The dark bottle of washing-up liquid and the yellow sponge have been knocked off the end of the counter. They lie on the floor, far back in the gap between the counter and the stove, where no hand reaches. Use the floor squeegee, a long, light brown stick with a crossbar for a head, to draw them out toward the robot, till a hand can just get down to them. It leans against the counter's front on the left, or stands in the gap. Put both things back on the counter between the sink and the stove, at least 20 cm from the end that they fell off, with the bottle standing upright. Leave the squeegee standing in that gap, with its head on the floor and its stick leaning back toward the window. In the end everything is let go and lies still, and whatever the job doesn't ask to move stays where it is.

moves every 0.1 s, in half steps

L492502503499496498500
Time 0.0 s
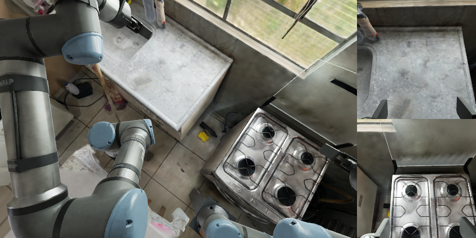C574 R611623255530587539579499439087 L468625365528588539579501439088

L471508507498482497500
L439516513493460493500
L402526519490434488500
L363536521486408483500
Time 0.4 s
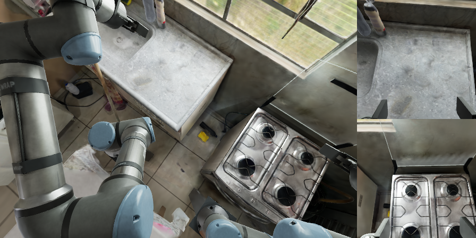C574 R611623255530587539579499439087 L462627366525588540587498451088

L330546518486384478500
L303554510485366474500
L284562496487350470500
L276566480490342466500
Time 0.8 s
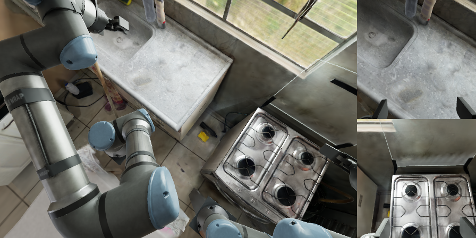C574 R611623255530587539579499439087 L439633368511589545599486502088

L274568462491336465500
L283570446496338464500
L298568437500344467500
L320564430502354470500
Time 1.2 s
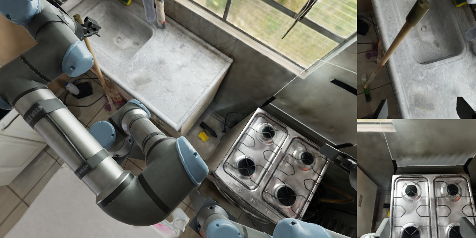C574 R611623255530587539579499439087 L413641363494590544573474563088

L348556430502372474500
L379548436503394479500
L412536450505422485500
L444522465503448491500
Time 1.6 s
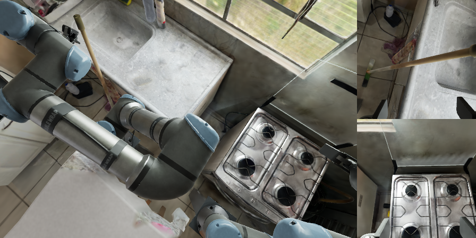C574 R611623255530587539579499439087 L397647355483590539534468588088

L468514480502470496500
L483506489501484497500
L492504496500492500500
L496502498
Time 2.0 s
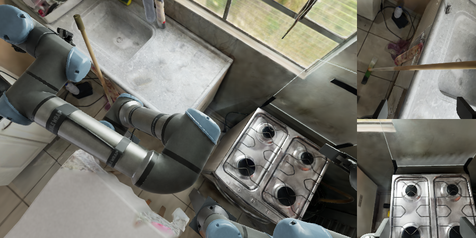C574 R611623255530587539579499439087 L395648353480590538525467591088

hold
hold
hold
hold
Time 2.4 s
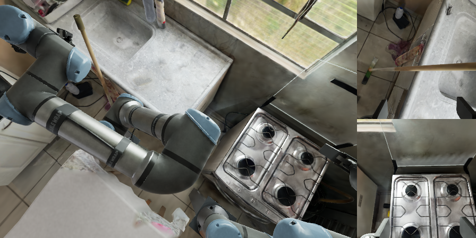C574 R611623255530587539579499439087 L394648353480590538525467591088

L499500503501500497500
L494506506500494493500
L487514513501486487500
L477524523500476478500
L469534533500466471500
L462546544499456465500
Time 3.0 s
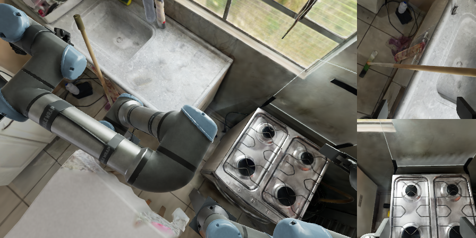C574 R611623255530587539579499439087 L392651356484592537514465593088

L458558552497446459500
L455572559494438454500
L454584564490432452500
L455596566487428451500
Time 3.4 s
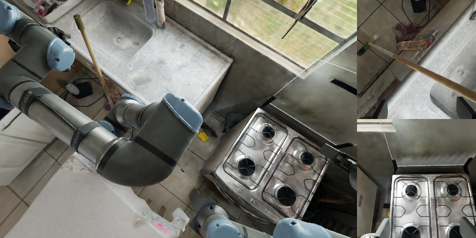C574 R611623255530587539579499439087 L387659362493595532485468593088

L459606568484426451500
L465612566481424453500
L471618565480424456500
L477618560478428459500
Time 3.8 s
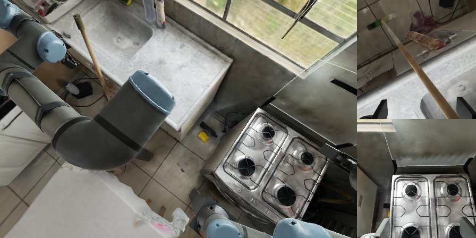C574 R611623255530587539579499439087 L383672370504597524451481585088

L484616556479432464500
L489608548477438469500
L493596540480446473500
L495580532481456479500
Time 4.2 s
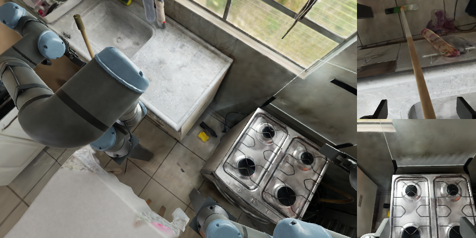C574 R611623255530587539579499439087 L381685376512598517429496570088

L498560523487468484500
L498538516492480491500
L499522510495488496500
L499510506498494497500
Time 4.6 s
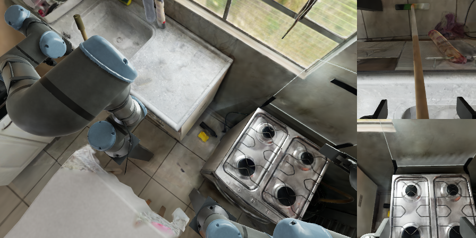C574 R611623255530587539579499439087 L381691378515598515422503562088

L498506504
hold
hold
hold
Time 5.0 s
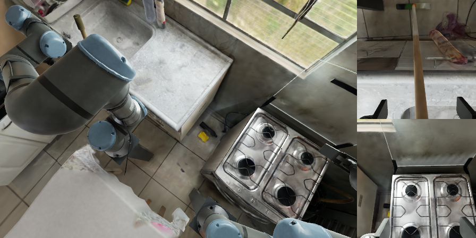C574 R611623255530587539579499439087 L381692379516598514421504561088

hold
hold
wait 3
L506506506498500501482
L512514514498500501482
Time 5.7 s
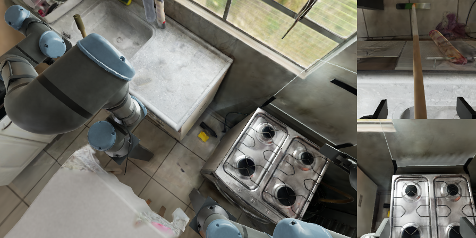C574 R611623255530587539579499439087 L381692379516598514421504561088

L518522520498500501482
L522528526
L521528525
L523530523
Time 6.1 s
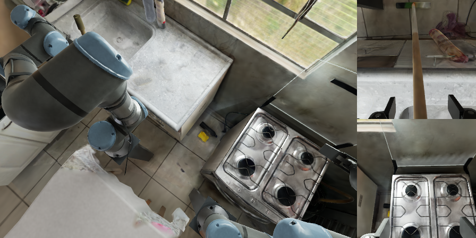C574 R611623255530587539579499439087 L383694382515598514421504561070

L524530525
L525532527
L521526522
L523526523
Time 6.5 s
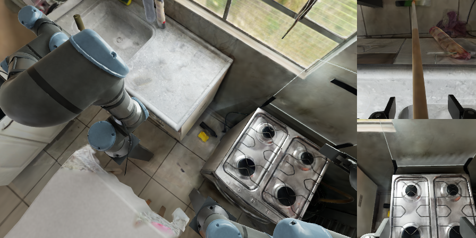C574 R611623255530587539579499439087 L385698385515598514421504561070

L523526523
L523524523
L518518517500502500460
L512512511500502500460
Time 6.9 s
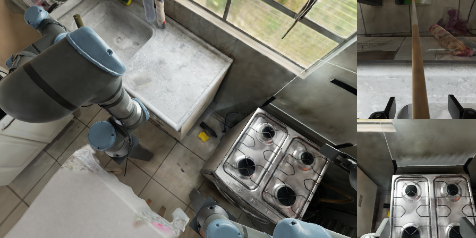C574 R611623255530587539579499439087 L387700387515598514421504561070

L509508506500500500460
L507506503
L506504501500500500460
L504504499500500500460
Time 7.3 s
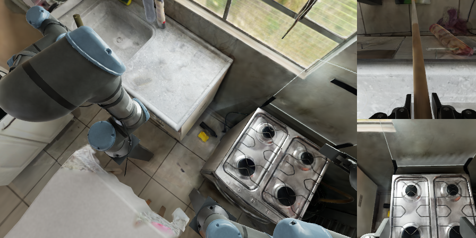C574 R611623255530587539579499439087 L388701388515598514421503561030

L503502501500500500471
L502502499500500500471
L502502499500500500471
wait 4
L497492492
L491482487
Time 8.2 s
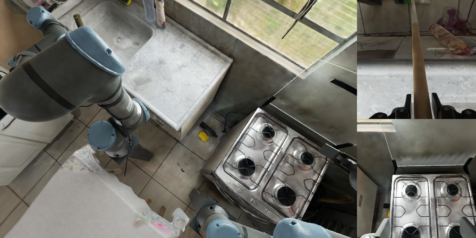C574 R611623255530587539579499439087 L388701388515598514421503561030

L486474478
L479468475502500499490
L481460482
L485454488
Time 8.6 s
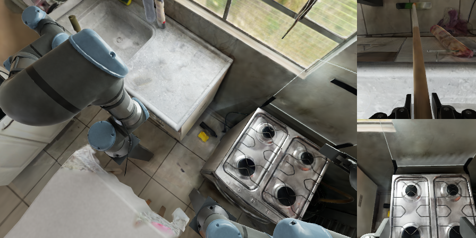C574 R611623255530587539579499439087 L387698385516598514421504561030

L490450492
L492448496
L493452497
L496452501
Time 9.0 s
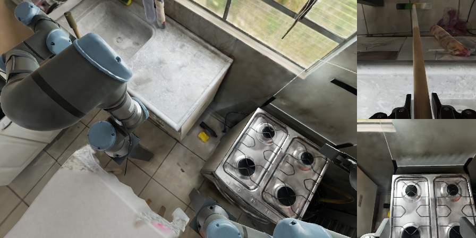C574 R611623255530587539579499439087 L386693384516598514421504561030

L497452502
L498448504
L499446506
L502446506
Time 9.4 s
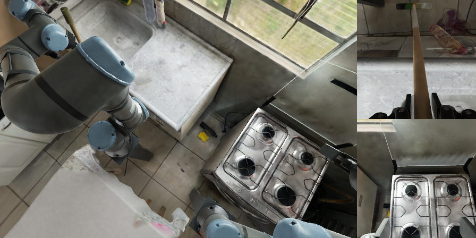C574 R611623255530587539579499439087 L386687385516598514421504561030

L503446508
L503446508
L503446508
L502444506499500503490
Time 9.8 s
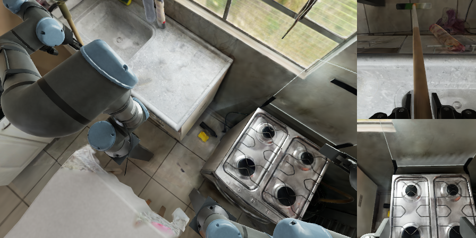C574 R611623255530587539579499439087 L387682385516598514421504561030

L502444506
L502456503
L499468503
L499480503
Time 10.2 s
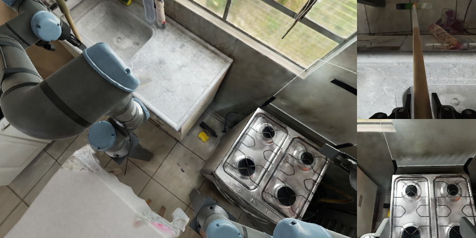C574 R611623255530587539579499439087 L387677386515598514421504561030

L498488501
L498490501
L497492499
L497494499
